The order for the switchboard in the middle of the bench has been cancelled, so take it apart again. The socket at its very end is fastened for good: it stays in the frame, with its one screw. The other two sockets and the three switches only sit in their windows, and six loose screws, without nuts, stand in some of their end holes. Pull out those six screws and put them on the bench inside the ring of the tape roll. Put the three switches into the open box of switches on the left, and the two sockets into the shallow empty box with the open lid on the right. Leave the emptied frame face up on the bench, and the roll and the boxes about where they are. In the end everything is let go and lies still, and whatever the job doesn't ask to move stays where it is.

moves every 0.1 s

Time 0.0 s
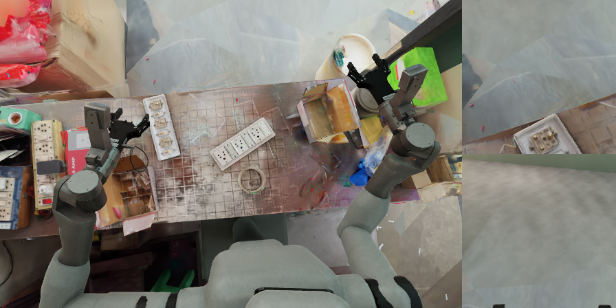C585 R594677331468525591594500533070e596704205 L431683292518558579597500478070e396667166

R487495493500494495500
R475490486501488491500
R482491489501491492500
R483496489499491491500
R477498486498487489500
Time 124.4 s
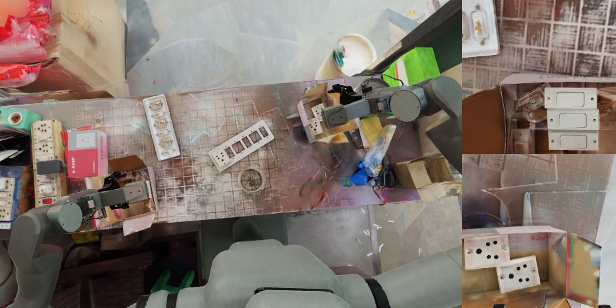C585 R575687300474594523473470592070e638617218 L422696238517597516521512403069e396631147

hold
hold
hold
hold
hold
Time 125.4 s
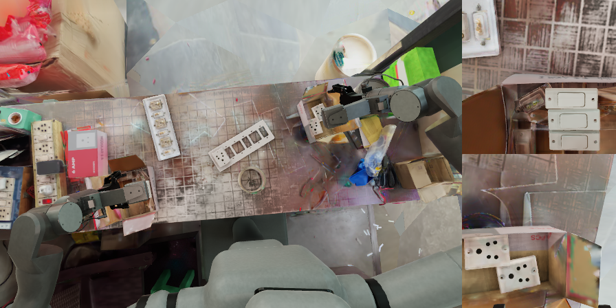C585 R575687300474594523473470592070e638617218 L422696239517597516521512403069e396631147

hold
hold
hold
hold
hold
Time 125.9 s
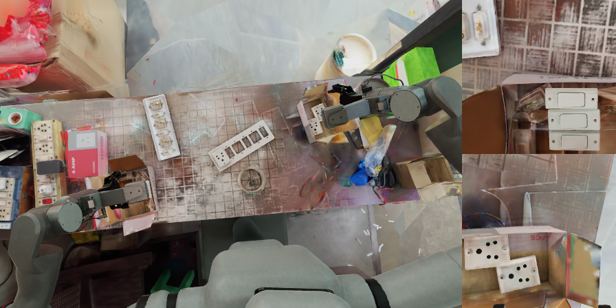C585 R575687300474594523473470592070e638617218 L422696239517597516521512403069e396631147

done
